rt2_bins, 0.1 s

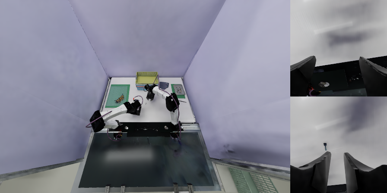R 323 -48 74, 20 -2 -98, -31 -95 -4, 28. L 146 129 84, 33 -7 -94, -20 -98 0, 85. Camera -169 17 954, 52 -1 -85, -1 -100 1

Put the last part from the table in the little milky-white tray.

0 129 133 127 128 128 128 166 127 129 128 128 127 128 0
